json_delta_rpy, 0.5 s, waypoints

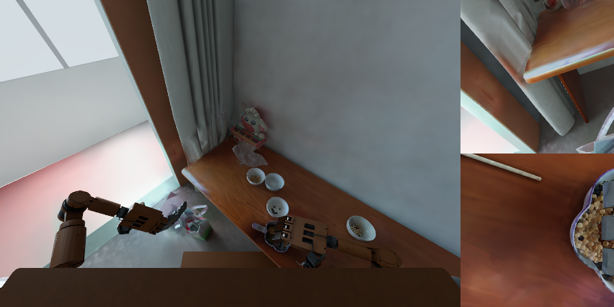R 231 -305 69, -33 -37 -87, -91 -11 39, 81, tips -132 -42 140, -184 -133 126, -163 -164 124, -135 -189 112. L 447 395 112, 91 31 -26, 32 -95 -1, 121, tips -131 38 143, -217 178 106, -192 209 105, -162 233 93. Base. Camera 89 2 880, 68 0 -73, 0 -100 0

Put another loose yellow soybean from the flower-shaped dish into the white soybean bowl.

{"right": {"position": {"x": 0.5, "y": 1.0, "z": -3.5}, "rotation": {"roll": 0.2, "pitch": 0.1, "yaw": -0.1}, "thumb": {"thumb_x": 0.0, "thumb_y": -0.2, "thumb_z": -0.2}, "index": {"index_x": 0.0, "index_y": 0.1, "index_z": -0.2}, "middle": {"middle_x": 0.3, "middle_y": 0.3, "middle_z": -0.3}, "ring": {"ring_x": 0.2, "ring_y": 0.3, "ring_z": -0.6}}, "left": {"position": {"x": 0.2, "y": 0.0, "z": 0.1}, "index": {"index_x": 0.7, "index_y": -0.5, "index_z": 0.7}, "middle": {"middle_x": 0.8, "middle_y": -0.6, "middle_z": 0.8}, "ring": {"ring_x": 0.8, "ring_y": -0.7, "ring_z": 0.9}}}
